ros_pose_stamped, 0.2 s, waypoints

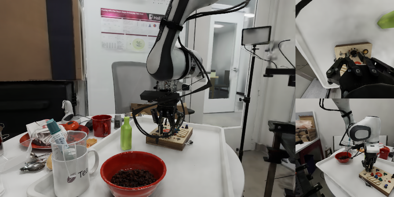R 546 -157 53, 0 0 -100, 99 -13 0, 38. Camera 348 474 310, 40 -90 -18, -91 -41 2
pose: {position: {x: 0.5457, y: -0.1567, z: 0.0530}, orientation: {x: -0.753, y: -0.659, z: 0.001, w: 0.001}}
gripper: {position: 0.0384}

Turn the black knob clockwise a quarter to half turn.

pose: {position: {x: 0.5457, y: -0.1567, z: 0.0930}, orientation: {x: -0.753, y: -0.658, z: 0.002, w: 0.000}}
gripper: {position: 0.0478}
